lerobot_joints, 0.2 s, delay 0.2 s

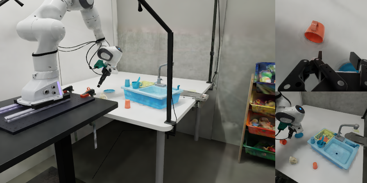R joints 8 44 -5 -113 59 136 17, 549 123 82, -7 54 -84, 89 41 19, 64. Camera -643 -901 468, 84 47 -28, 49 -87 0
{"j1.pos": 8.0, "j2.pos": 44.1, "j3.pos": -5.1, "j4.pos": -112.6, "j5.pos": 58.5, "j6.pos": 136.0, "j7.pos": 16.8, "grip.pos": 73}

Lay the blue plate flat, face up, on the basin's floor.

{"j1.pos": 5.5, "j2.pos": 50.0, "j3.pos": -6.8, "j4.pos": -103.5, "j5.pos": 52.2, "j6.pos": 141.1, "j7.pos": -5.1, "grip.pos": 14}
